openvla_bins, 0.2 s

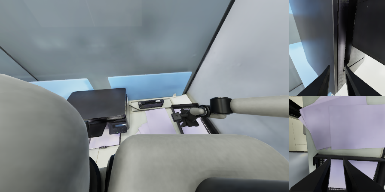R 229 179 509, -25 70 67, -15 -71 68, 26. L -377 147 452, -11 -2 99, 10 99 3, 31. Base. Camera 692, 0 -69 -72

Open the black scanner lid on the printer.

128 128 128 128 128 128 73 125 127 131 130 127 128 87 128 128 128
